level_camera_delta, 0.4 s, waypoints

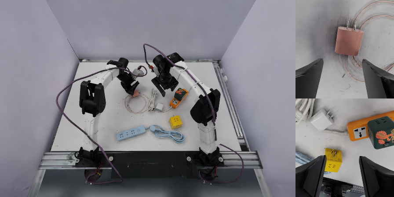R 115 691 464, 0 99 16, 83 -9 55, 55. L -116 803 549, 46 89 6, 47 -19 -86, 69. Camera 853, 0 86 52, 100 0 0

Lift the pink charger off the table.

R470472488512453500499 L515484503505504495501
